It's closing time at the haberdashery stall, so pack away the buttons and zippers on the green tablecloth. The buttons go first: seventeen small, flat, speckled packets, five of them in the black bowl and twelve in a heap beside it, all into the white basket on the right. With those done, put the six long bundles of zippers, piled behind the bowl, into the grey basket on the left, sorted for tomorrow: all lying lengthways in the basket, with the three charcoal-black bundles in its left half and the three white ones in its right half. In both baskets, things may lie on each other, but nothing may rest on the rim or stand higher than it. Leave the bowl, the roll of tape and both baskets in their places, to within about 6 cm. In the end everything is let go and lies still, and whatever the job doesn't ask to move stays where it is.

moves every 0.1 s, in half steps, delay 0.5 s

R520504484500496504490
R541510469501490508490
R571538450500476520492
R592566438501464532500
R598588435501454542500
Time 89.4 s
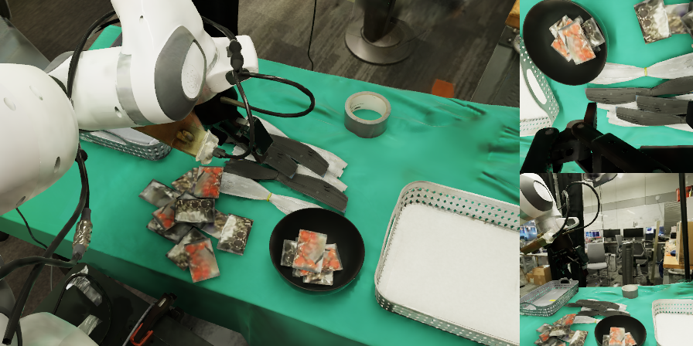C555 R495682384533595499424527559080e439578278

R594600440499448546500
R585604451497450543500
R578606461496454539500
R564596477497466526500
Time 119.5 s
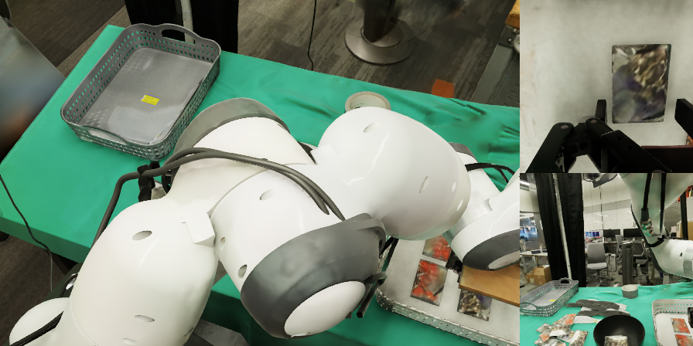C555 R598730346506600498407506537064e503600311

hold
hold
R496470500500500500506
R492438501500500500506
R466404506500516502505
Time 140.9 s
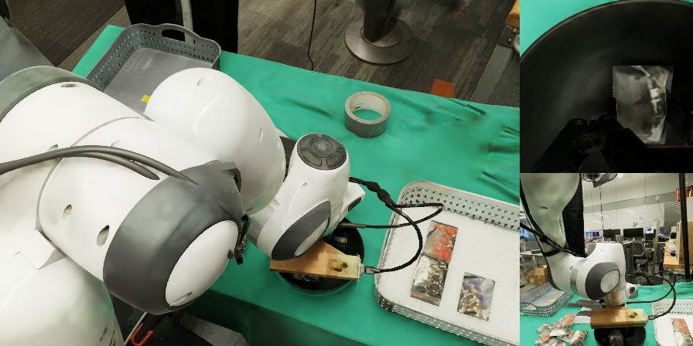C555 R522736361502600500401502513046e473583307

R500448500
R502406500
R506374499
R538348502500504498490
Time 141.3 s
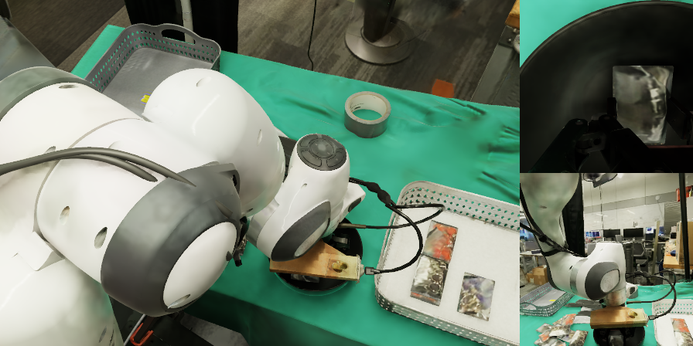C555 R522736361502600500401502513046e472582306

R571336502500508498490
R619356505498512496490
R653384506498516496490
R682434509496516496490
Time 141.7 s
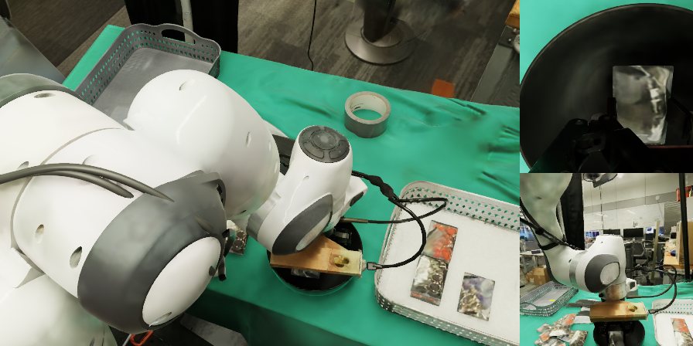C555 R522730361501600500401501513046e469581302

R698472511494516499490
R709514516492516499490
R715542521490516501490
R716570527490514501490
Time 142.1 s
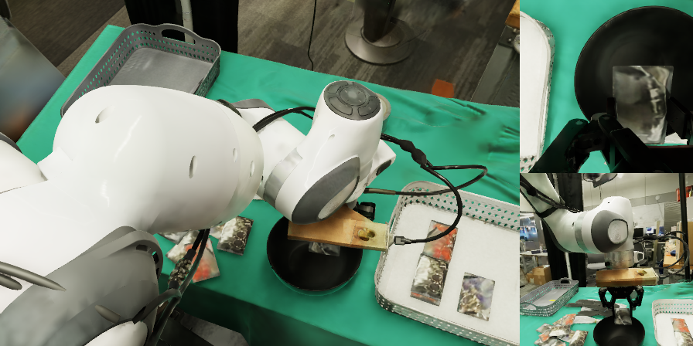C555 R532706362502600502401502517047e461577290

R715586531492514503490
R699600535494512503490
R685610534496510504490
R656616534496506504490
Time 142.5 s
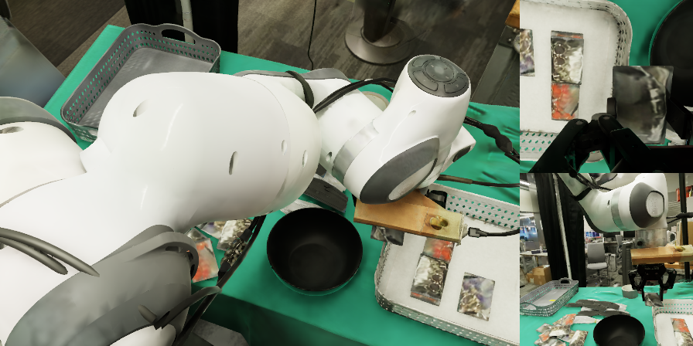C555 R557697361506600502404505527047e469579295

R634618534
R598614532
R569608529
R543590526
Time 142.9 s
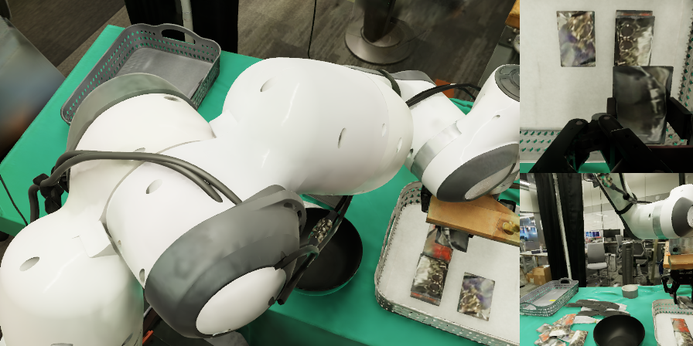C555 R585705361507600500407506535046e487589308

R529576525
R514554519502498500518
R501538514502498500518
R501528512502498500518
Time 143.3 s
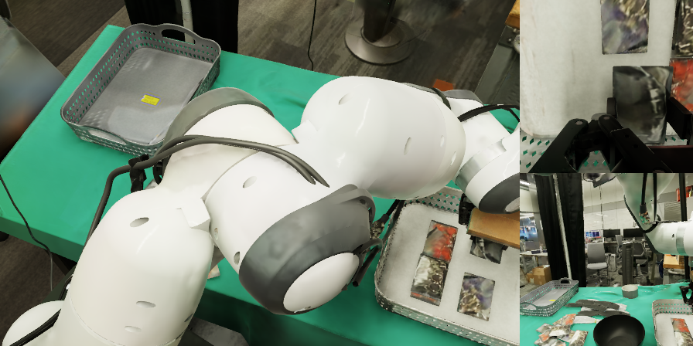C555 R602719363506600498408506538046e501601316

R499522510502498500511
R501522510
R501522510
R499522510
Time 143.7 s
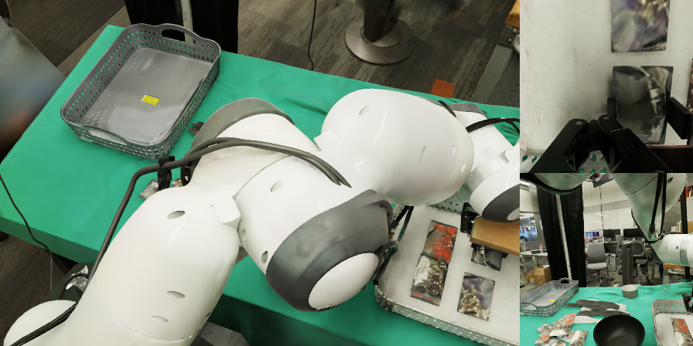C555 R605727363505600497408505538050e506607319

R499522510
R501522510
R501522510
R501520506
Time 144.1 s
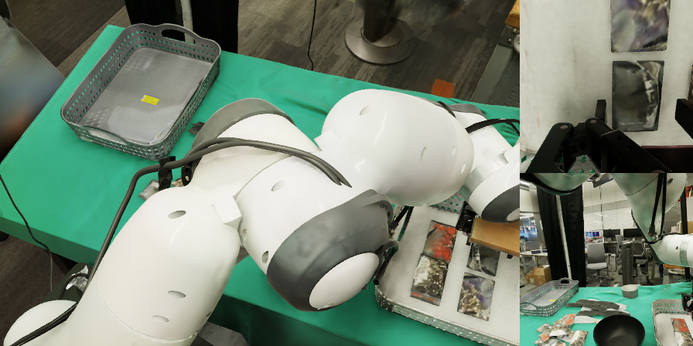C555 R605727363505600497408505538065e506607319

R500514504
R502506504
hold
R502496504
R502496504
R502496502
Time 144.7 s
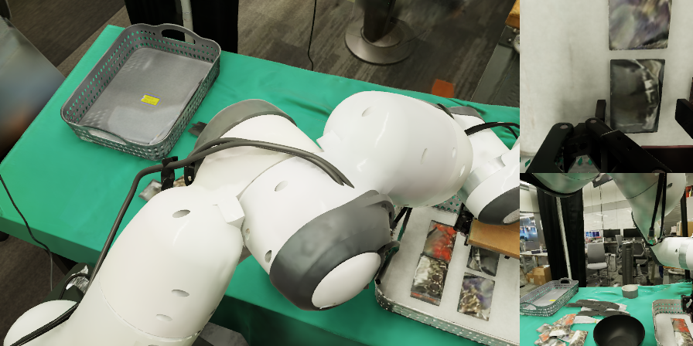C555 R604730364505600498408505538065e507608319

R502496500
hold
hold
hold
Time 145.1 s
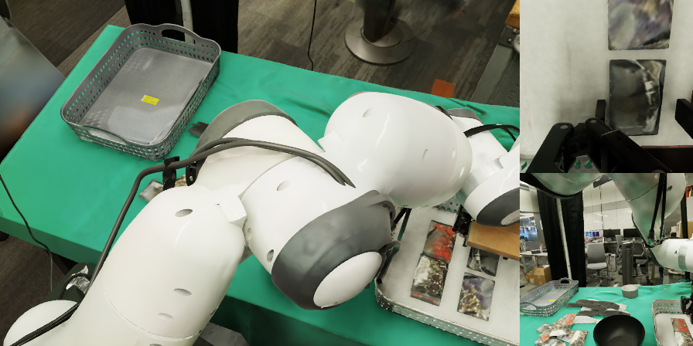C555 R604730364505600498407505537065e507609320

hold
R496466498500500500506
R490432499500500500506
R458392501500500500505
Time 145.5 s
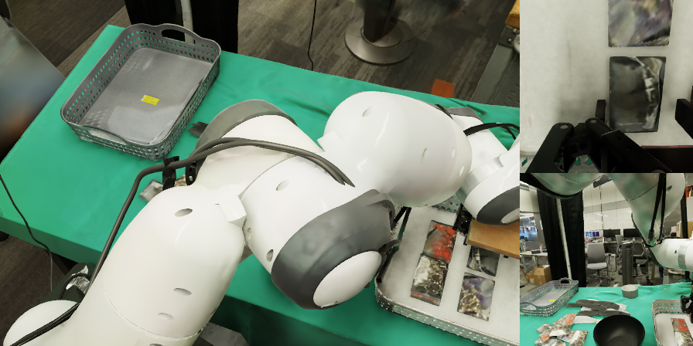C555 R605730365505600498407505537065e507609320

R424364500
R373368498
R330382490
R299412481494502501500
R282436475492502501500
R276458472494502501500
